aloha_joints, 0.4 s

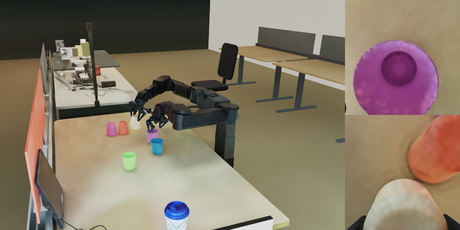R joints -99 68 100 -110 -93 -10 57, 561 -286 97, 42 27 -87, 53 -85 0, 62. L joints 98 -19 -93 113 98 33 -66, 494 -44 104, 18 -30 -94, -87 -49 -1, 98. Torso joints 180. Base. Camera 1051 1738 878, -33 -88 -34, -93 36 0
[1.707, -0.324, -1.628, 1.966, 1.714, 0.570, -1.148, 0.98, -1.728, 1.184, 1.743, -1.921, -1.625, -0.170, 1.002, 0.62, 0.180, 0.000, 0.000, 0.000]

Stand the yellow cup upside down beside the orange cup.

[1.683, -0.297, -1.651, 1.940, 1.690, 0.575, -1.121, 1.00, -1.704, 1.184, 1.755, -1.923, -1.608, -0.173, 0.967, 0.57, 0.180, 0.000, 0.000, 0.000]
